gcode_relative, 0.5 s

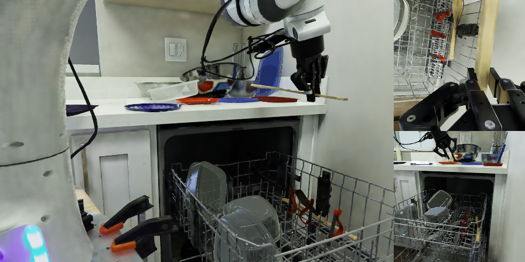R 654 18 55, 44 3 -90, 90 -4 43, 20. Camera 2 -328 93, 59 78 -20, 80 -60 0

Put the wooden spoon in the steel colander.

G91 G1 X-39.4 Y87.7 Z56.5 A-0.7 B-2.5 C2.3 S0.0
